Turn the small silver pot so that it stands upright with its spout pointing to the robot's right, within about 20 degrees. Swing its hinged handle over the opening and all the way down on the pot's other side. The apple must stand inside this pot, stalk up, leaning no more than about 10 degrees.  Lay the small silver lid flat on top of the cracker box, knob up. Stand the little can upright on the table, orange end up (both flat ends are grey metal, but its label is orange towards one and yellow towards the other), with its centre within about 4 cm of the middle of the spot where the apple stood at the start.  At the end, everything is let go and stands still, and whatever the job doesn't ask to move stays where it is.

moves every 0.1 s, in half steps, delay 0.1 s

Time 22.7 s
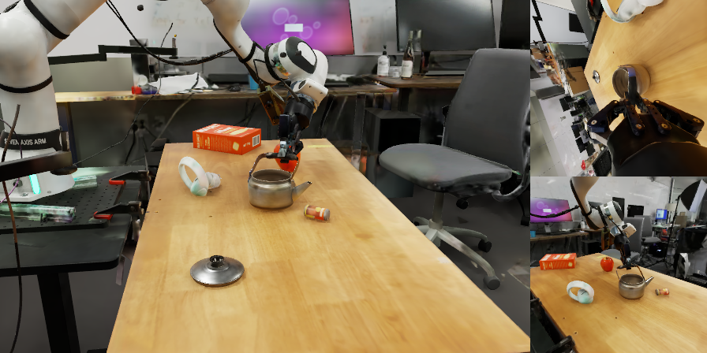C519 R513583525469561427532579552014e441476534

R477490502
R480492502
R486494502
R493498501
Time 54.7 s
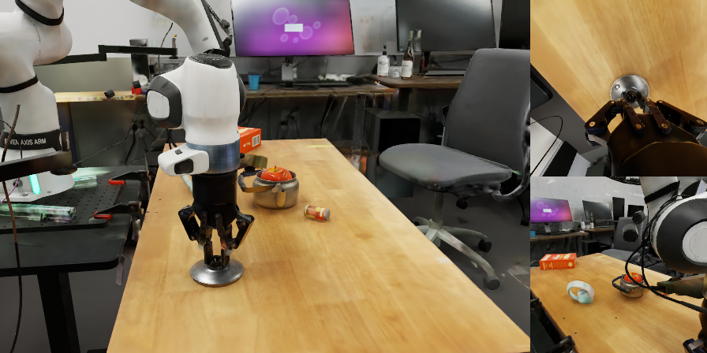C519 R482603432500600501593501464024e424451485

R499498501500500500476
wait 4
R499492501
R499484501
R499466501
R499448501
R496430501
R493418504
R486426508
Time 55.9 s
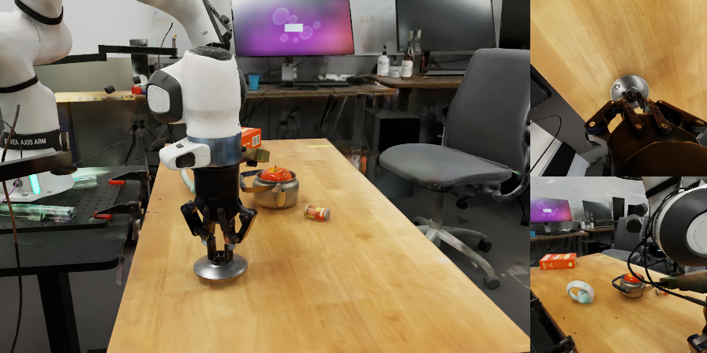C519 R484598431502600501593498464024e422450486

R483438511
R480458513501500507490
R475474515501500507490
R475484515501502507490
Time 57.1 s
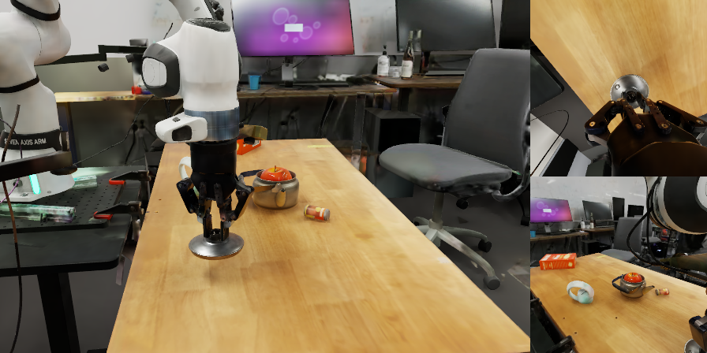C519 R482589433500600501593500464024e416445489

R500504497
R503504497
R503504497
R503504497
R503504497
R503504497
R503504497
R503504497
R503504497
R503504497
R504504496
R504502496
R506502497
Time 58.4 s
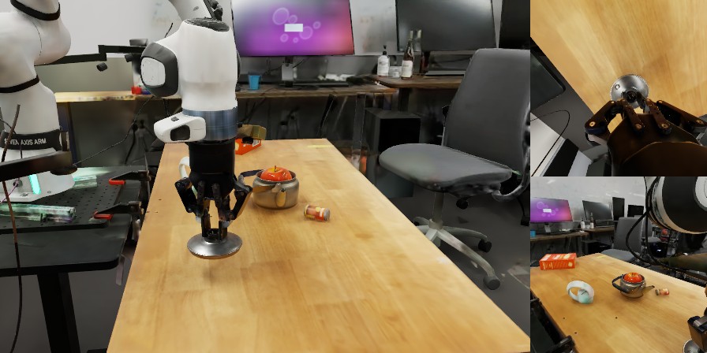C519 R481590433500600501593501464024e416444489

R506500497
R506500497
R504500499
hold
hold
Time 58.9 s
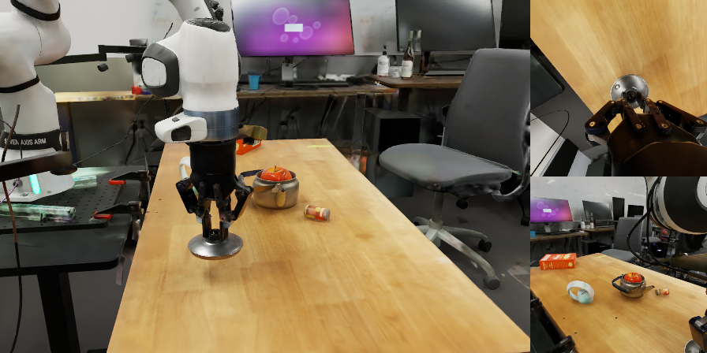C519 R481590432500600501593501464024e416445489

hold
R500496511500498500490
R501492521500496500490
R500482550500490500490
R496472575500486500490
R491468576500488500490
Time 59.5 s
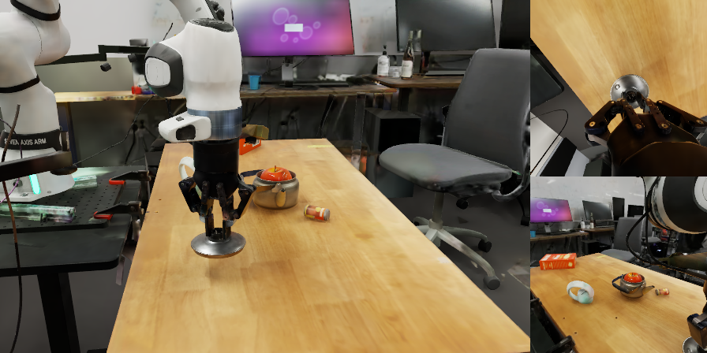C519 R483590436499600500595501468024e416444491

R484460589501486499490
R478454591501486499490
R475452600501486499490
R476458583501488499490
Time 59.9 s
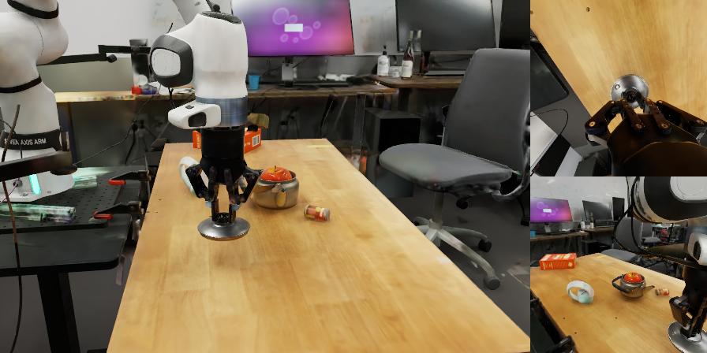C519 R484586447499600500597501476024e412441495

R474458587503488497490
R474456590503488497490
R474454598503486500490
R474460584503488500490
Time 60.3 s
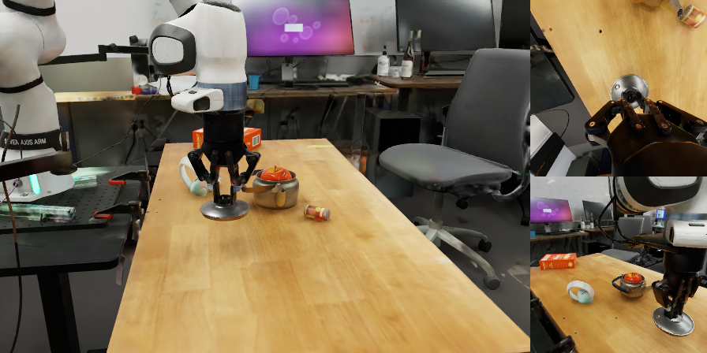C519 R484582459499600500599500483024e406437498

R473460588503488500490
R470460591503486500490
R468458598504486502490
R468462584503488503490
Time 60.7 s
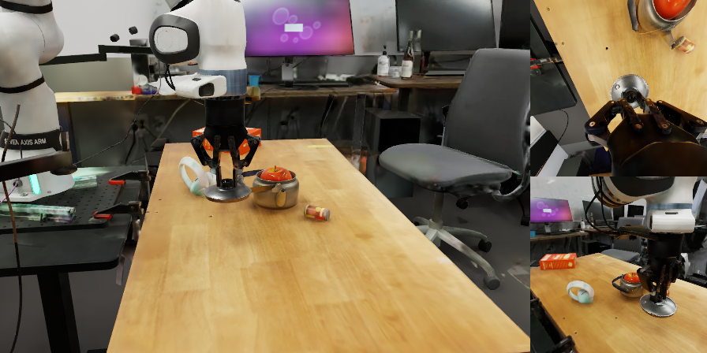C519 R484578471500600500600500491024e400435501

R470464585503488503490
R468464587503486503490
R469466596503484503490
R470470580501488501490
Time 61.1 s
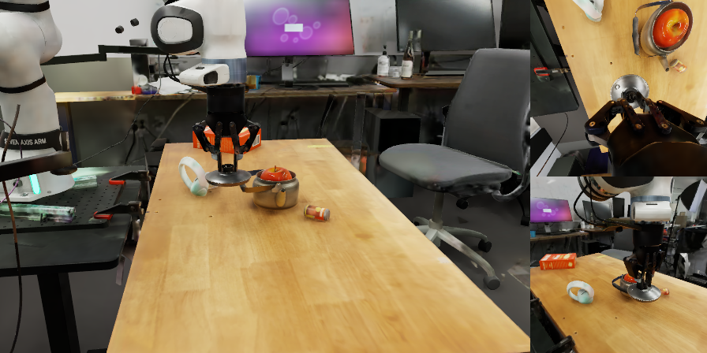C519 R484574483500600500600500499024e395433504

R470472582501488501490
R468472584501486501490
R468472592503484503490
R470476577500488503490
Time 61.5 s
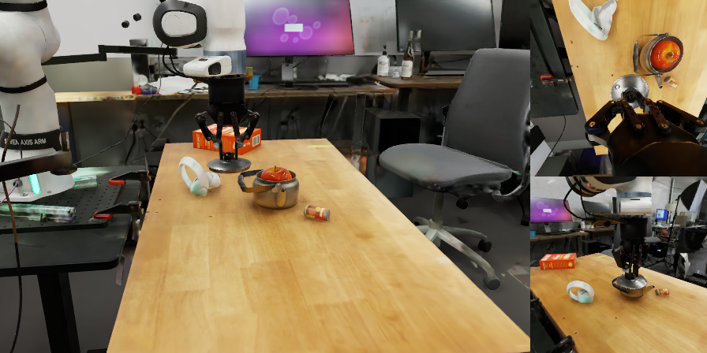C519 R483571495501600500600499507024e391432506

R469478578500488503490
R469480581500488503490
R470480591500486503490
R470482574500488503490
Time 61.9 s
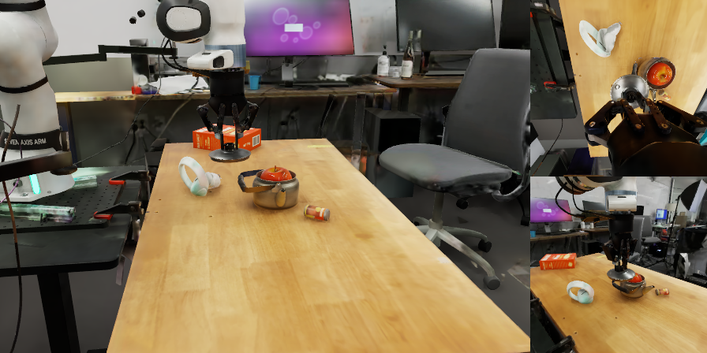C519 R483570508501600500599499515024e389431508

R472484575500488503490
R470486577500486503490
R471486587501484504490
R470488571501488504490
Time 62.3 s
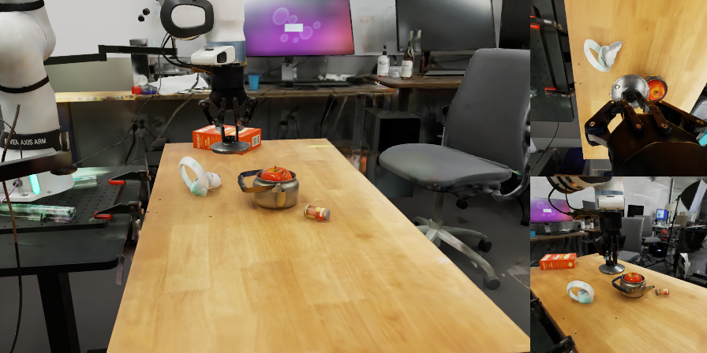C519 R482569520501600500597499523024e388431509

R473488574501488504490
R477488578501488504490
R480488590501488504490
R482488574501490504490
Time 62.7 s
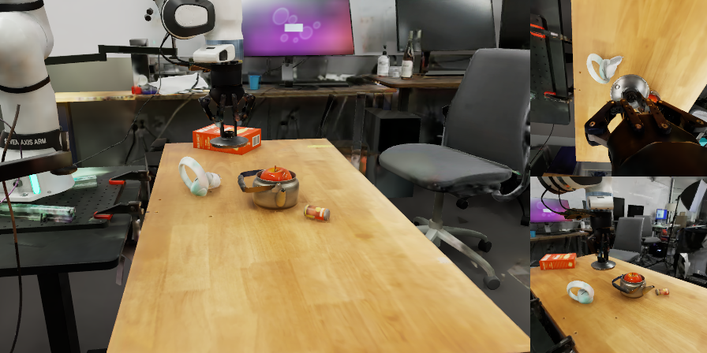C519 R480568531501600500595499531024e388431511

R484492577501490504490
R484494580501488504490
R485496590501486504490
R486498576500490506490
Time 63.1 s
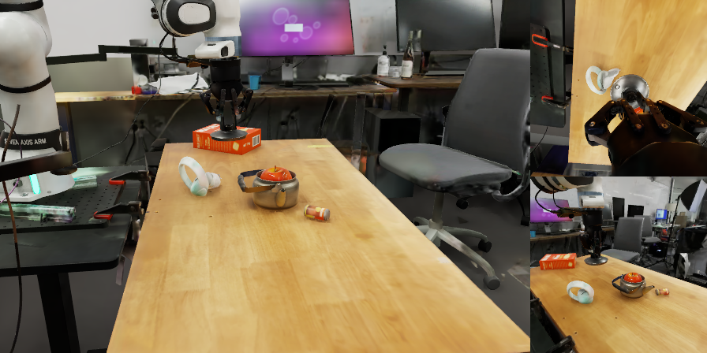C519 R479567544502600500592498539024e388431514

R488502579501490507490
R490502580500490506490
R491504590500488506490
R490504575500490506490
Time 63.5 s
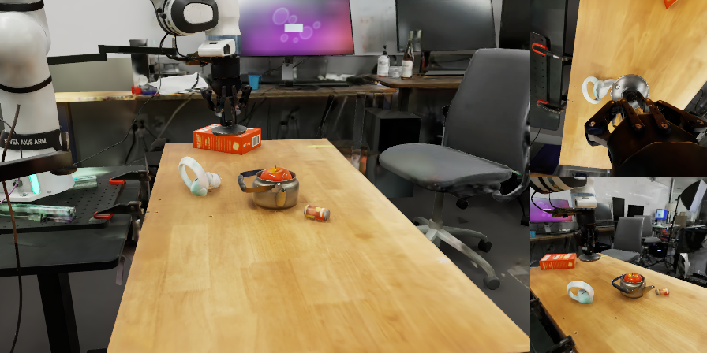C519 R479567556502600501589498545024e390432516

R490504577498488507490
R491504579498488507490
R494506588498486507490
R494506571497488506490
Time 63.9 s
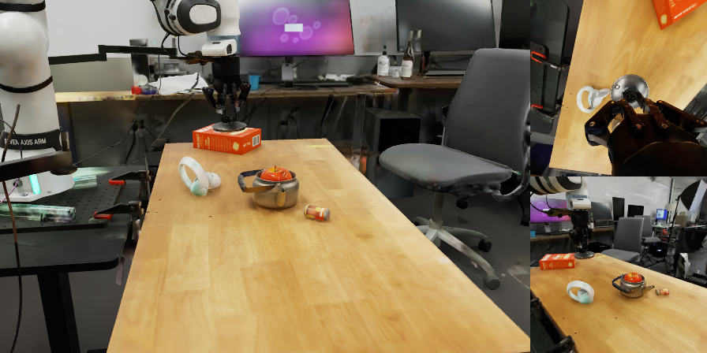C519 R478568568501600501585498552024e393433519

R493508572497488506490
R494508576496486504490
R494510585496486504490
R494508571496488504490
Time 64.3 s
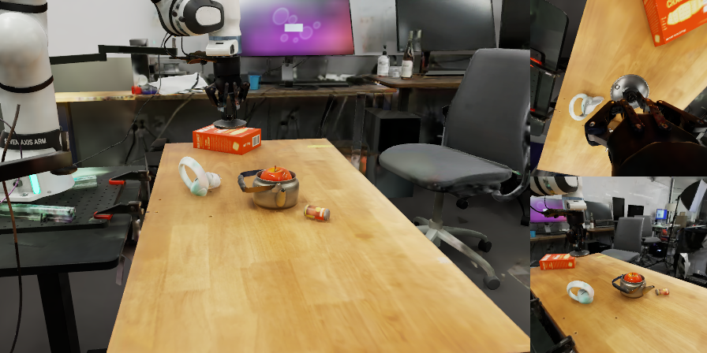C519 R477569581501600502581498559024e397435523

R494510573497488506490
R496512575496486504490
R497512585496484504490
R496512569496488504490
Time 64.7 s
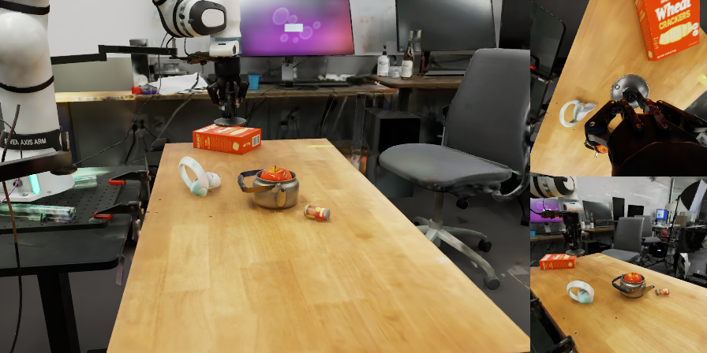C519 R477570592501600502576498565024e402437527

R496514572496488504490
R499516575496488504490
R497516585497486503490
R497514571497488503490
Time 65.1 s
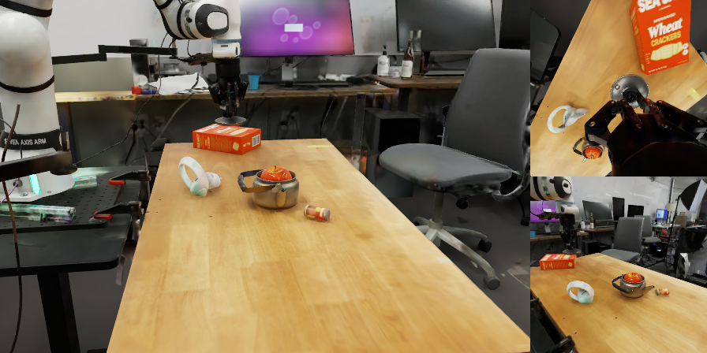C519 R476572604500600502571498570024e406441532

R497514573496488504490
R497516576496486504490
R498516586494484503490
R499514572494488503490
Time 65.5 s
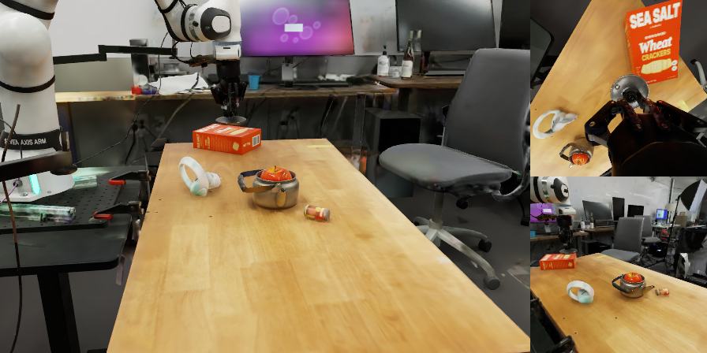C519 R476574616500600502565498576024e410445538

R499516575496488504490
R500518579496486504490
R499518588497484503490
R500514565496488501490
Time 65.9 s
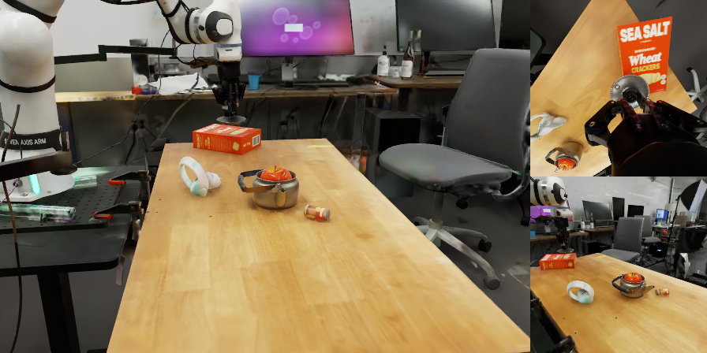C519 R475576628500600502560499580024e414450543

R499518564496488501490
R501518557494488503490
R501514548494488503490
R501522540496490504490
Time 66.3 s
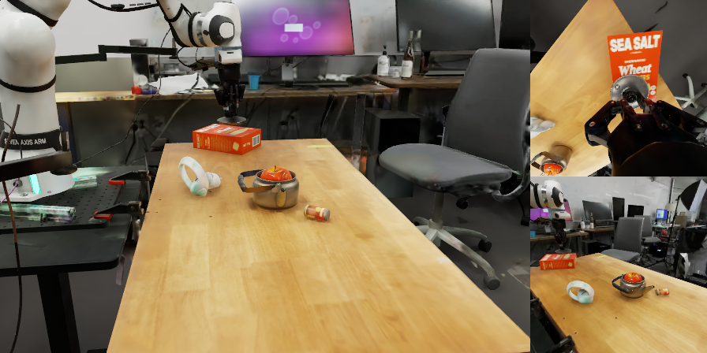C519 R475579637500600501556499583024e416455548

R502526528497492503490
R502528520497492503490
R501526516496492501490
R501520513496494501490
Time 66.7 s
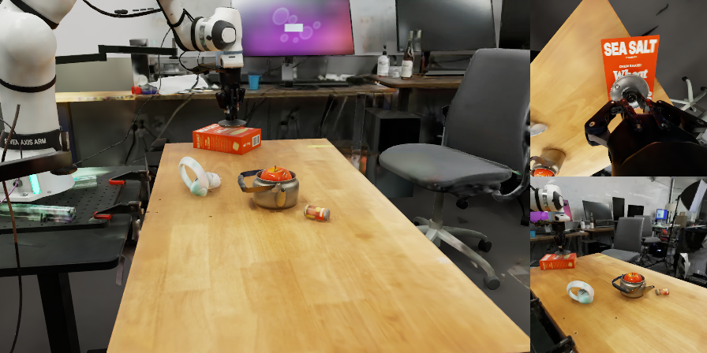C519 R475583641499600501554500584024e418459552

R500518511497494500490
R501516507
R501516504
R503516503
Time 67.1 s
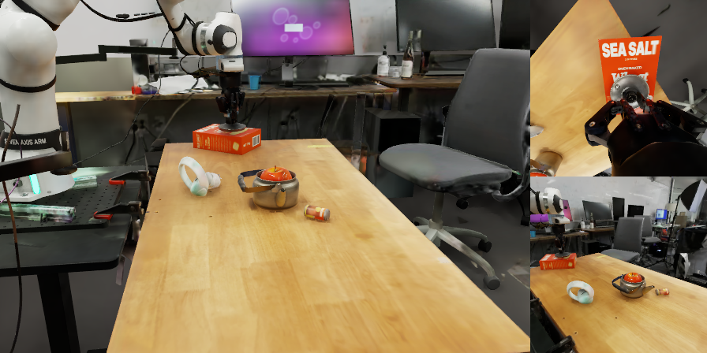C519 R475586642499600500553500585024e419462553

R504510502
R506506503
R506502503
R506500503
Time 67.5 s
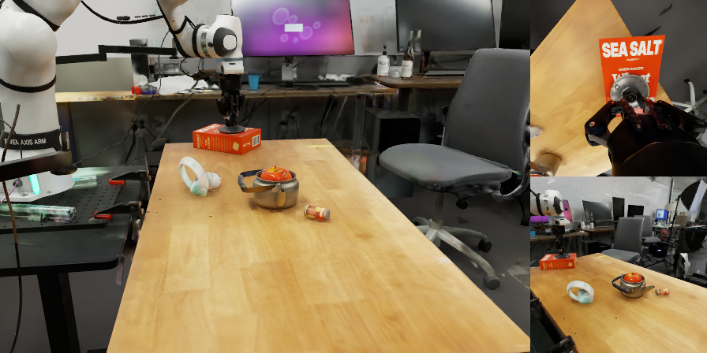C519 R475588642498600500553501585024e420463553

R506500503
R506500503
R503500503
hold
hold
